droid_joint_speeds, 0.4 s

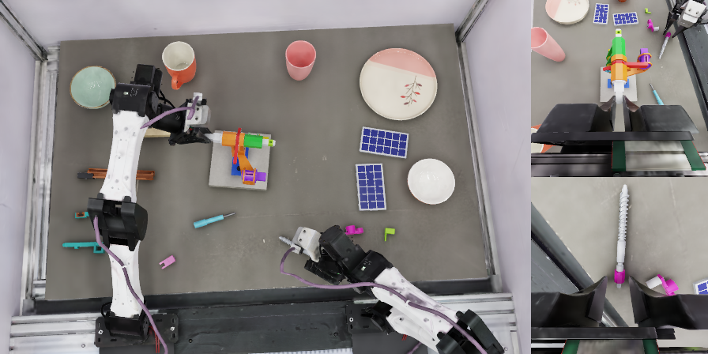R joints 41 57 23 -29 -7 -18, 136 -169 20, 23 40 -89, 87 -48 1, 42. L joints -9 135 139 -92 59 87, 428 107 183, -14 -84 -52, -99 14 3, 13. Camera -14 -11 1441, 26 -1 -97, -5 -100 0

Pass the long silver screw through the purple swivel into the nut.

[0.00, -0.01, -0.01, 0.01, 0.00, 0.00, 0.51, 0.00, 0.00, 0.00, 0.00, 0.00, 0.00, 1.00]
